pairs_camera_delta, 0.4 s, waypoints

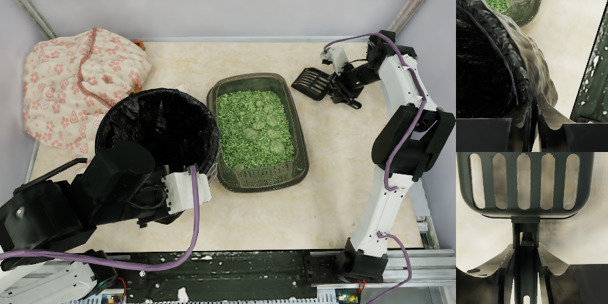R 349 -178 890, -38 7 92, 60 -74 30, 22. L -105 89 542, 58 3 82, 25 95 -21, 5. Camera 789, 1 -35 -94

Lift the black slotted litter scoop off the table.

R: position x=+0 y=+0 z=+0 rotation rx=+0.0 ry=-0.1 rz=+0.0 grip=-22 | L: position x=+0 y=+2 z=+1 rotation rx=-0.5 ry=+0.1 rz=-0.7 grip=-5
